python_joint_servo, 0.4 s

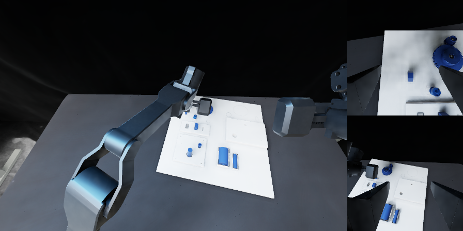R joints 2 70 76 -44 0 1, 354 -241 292, 79 2 -62, 2 -100 -1, 61. L joints -29 140 121 -34 -10 -13, 552 -25 63, 60 -14 -79, -22 -98 0, 86. Camera 157 14 537, 58 2 -81, 1 -100 -2
right.servo_j([0.026, 1.217, 1.321, -0.771, -0.003, 0.009])
right.gripper.move(0.061)
left.servo_j([-0.508, 2.448, 2.112, -0.592, -0.173, -0.229])
left.gripper.move(0.086)

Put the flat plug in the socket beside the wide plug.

left.servo_j([-0.509, 2.460, 2.114, -0.596, -0.168, -0.223])
left.gripper.move(0.028)
